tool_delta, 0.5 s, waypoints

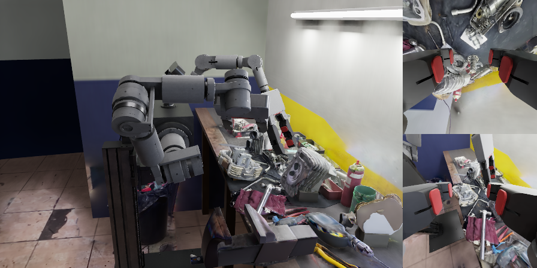R 179 405 1201, 20 58 79, 97 0 -24, 106. L 410 592 1423, 35 88 -32, 68 0 74, 106. Base. Head 0 45. Camera 724, 0 34 94, 100 0 0

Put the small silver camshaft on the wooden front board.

R500500500500500500500 L492504547500499503500 B500500502
